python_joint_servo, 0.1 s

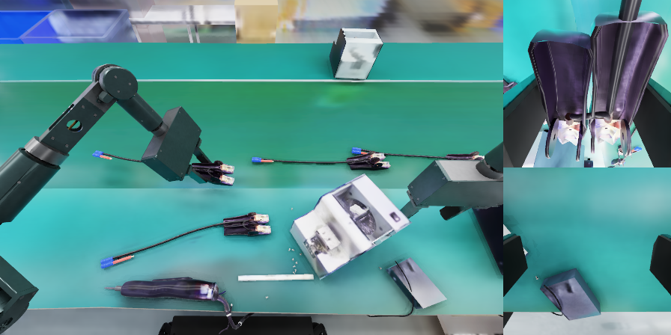R joints -71 74 101 -111 16 135 -5, 418 -419 103, -5 1 -100, 0 -100 -1, 80. L joints -127 -99 124 -73 -36 95 -124, 544 92 73, -6 -42 -91, 99 -13 0, 48. Camera 224 -40 552, 57 1 -82, 1 -100 0
right.servo_j([-1.242, 1.283, 1.756, -1.934, 0.278, 2.347, -0.080])
right.gripper.move(0.080)
left.servo_j([-2.211, -1.730, 2.168, -1.272, -0.623, 1.650, -2.162])
left.gripper.move(0.048)

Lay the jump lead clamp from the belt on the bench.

left.servo_j([-2.062, -1.631, 2.143, -1.558, -0.602, 1.732, -2.259])
left.gripper.move(0.037)
